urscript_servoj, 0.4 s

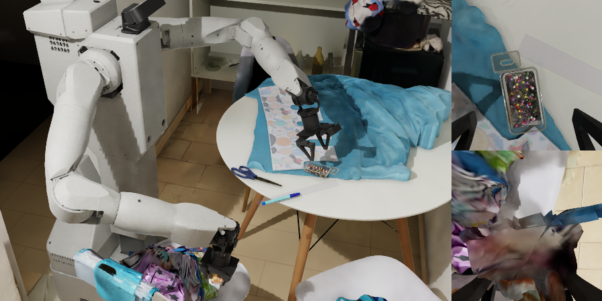R joints -55 -64 78 88 5 -25 76, 520 -403 -113, -17 1 -99, 99 -4 -17, 53. L joints 87 37 -96 -85 130 51 -45, 720 83 96, 35 -13 -93, -37 -93 -1, 88. Camera 931 -1452 1140, -28 78 -56, 94 34 0
servoj([-0.9553, -1.1162, 1.3695, 1.5338, 0.0824, -0.4419, 1.3305]) # right
rq_move(106) # right
servoj([1.5246, 0.6401, -1.6686, -1.4878, 2.2659, 0.8821, -0.7939]) # left
rq_move(5) # left

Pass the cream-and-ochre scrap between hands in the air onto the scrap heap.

servoj([-0.8618, -1.0570, 1.3738, 1.4473, 0.0920, -0.4030, 1.2381]) # right
rq_move(220) # right
servoj([1.5316, 0.6339, -1.6628, -1.4759, 2.2787, 0.8915, -0.7978]) # left
rq_move(0) # left
